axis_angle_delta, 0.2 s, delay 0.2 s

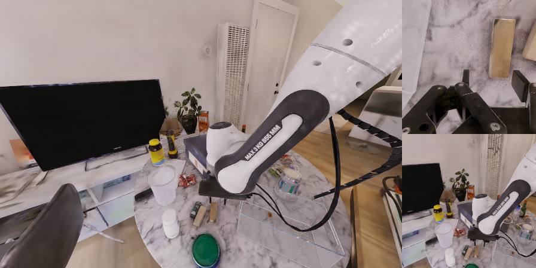R 543 248 39, -1 0 -100, 80 59 -1, 56. Camera 331 530 527, 65 -61 -44, -69 -72 -3

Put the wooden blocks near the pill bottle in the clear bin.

position: 1.2 0.5 -2.3; rotation: 0.36 -0.93 -0.07 1.1; gripper: 5.6
